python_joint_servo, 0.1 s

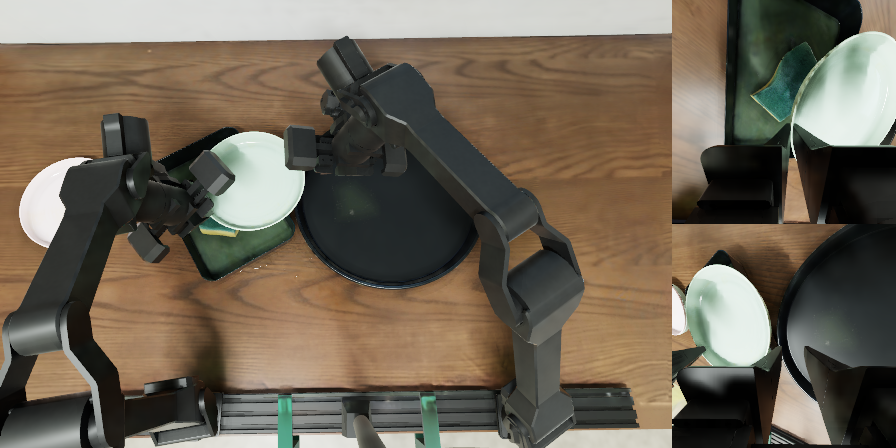R joints 33 124 114 -65 -15 29, 377 46 142, 6 36 -93, 11 -93 -35, 23. L joints 9 90 62 -50 17 -35, 313 252 109, 24 -25 -94, 63 -70 35, 1. Camera 63 34 781, 33 1 -95, 0 -100 0
right.servo_j([0.574, 2.172, 1.986, -1.134, -0.268, 0.510])
right.gripper.move(0.023)
left.servo_j([0.163, 1.564, 1.075, -0.876, 0.293, -0.603])
left.gripper.move(0.001)

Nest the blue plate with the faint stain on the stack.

right.servo_j([0.639, 2.234, 2.064, -1.085, -0.220, 0.452])
right.gripper.move(0.024)
left.servo_j([0.401, 1.567, 1.067, -0.880, 0.306, -0.564])
left.gripper.move(0.000)
